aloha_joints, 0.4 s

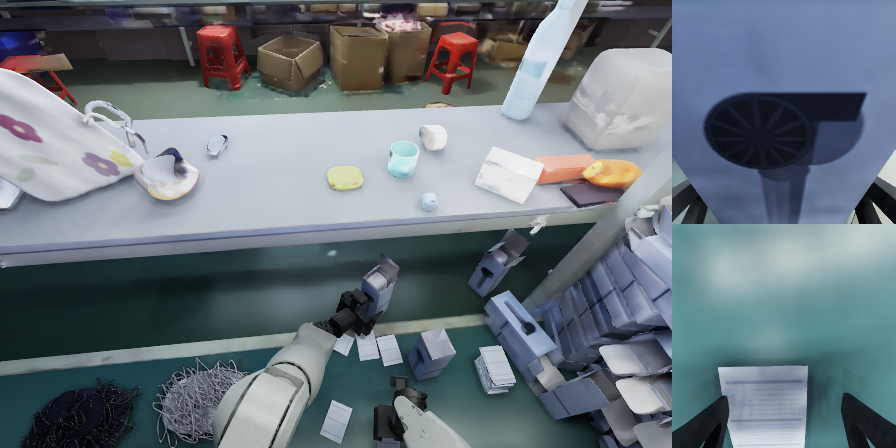R joints 12 -14 28 88 -71 -51 -60, 313 -107 26, 0 -1 -100, -11 -99 1, 70. L joints 31 -6 -22 -7 -2 -36 26, 642 -66 51, 62 -72 -30, -76 -65 0, 83. Torso joints -73. Base. Camera 159 59 981, 66 -2 -75, 0 -100 2
[0.546, -0.111, -0.390, -0.122, -0.034, -0.631, 0.460, 0.92, 0.204, -0.241, 0.485, 1.540, -1.246, -0.897, -1.039, 0.77, -0.073, 0.000, 0.000, 0.000]

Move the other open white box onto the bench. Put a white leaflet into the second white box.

[0.550, -0.111, -0.392, -0.124, -0.035, -0.614, 0.457, 0.87, 0.212, -0.230, 0.477, 1.546, -1.234, -0.912, -1.036, 0.77, -0.079, 0.000, 0.000, 0.000]
